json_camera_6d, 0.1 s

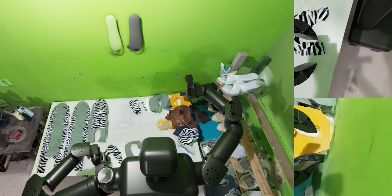R 324 -39 1327, -1 4 100, 98 -21 2, 68. L -300 457 1123, 2 58 81, -95 25 -16, 56. Camera 1233, -1 -54 -84
{"right": {"position": [0.324, -0.039, 1.327], "rotation": [-0.206, -0.978, 0.035, 0.978, -0.205, 0.022], "gripper": 0.068}, "left": {"position": [-0.300, 0.457, 1.123], "rotation": [0.298, 0.774, -0.559, -0.954, 0.254, -0.157], "gripper": 0.056}}

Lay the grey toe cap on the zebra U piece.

{"right": {"position": [0.324, -0.040, 1.327], "rotation": [-0.205, -0.978, 0.034, 0.979, -0.204, 0.022], "gripper": 0.069}, "left": {"position": [-0.300, 0.455, 1.123], "rotation": [0.296, 0.777, -0.555, -0.955, 0.252, -0.157], "gripper": 0.056}}
